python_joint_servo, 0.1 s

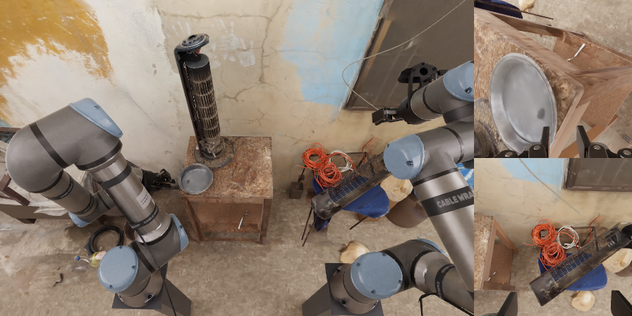R joints -71 -54 -112 -78 81 15, 378 -420 522, 47 -2 -88, 1 -100 3, 88. L joints -48 -115 -144 -25 52 201, 425 341 50, 28 -58 -77, -33 69 -64, 30. Camera -184 -5 1149, 56 4 -83, 3 -100 -3
right.servo_j([-1.247, -0.942, -1.957, -1.355, 1.405, 0.259])
right.gripper.move(0.088)
left.servo_j([-0.840, -2.004, -2.509, -0.432, 0.906, 3.503])
left.gripper.move(0.030)

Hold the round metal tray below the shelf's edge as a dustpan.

left.servo_j([-0.846, -2.017, -2.507, -0.425, 0.905, 3.503])
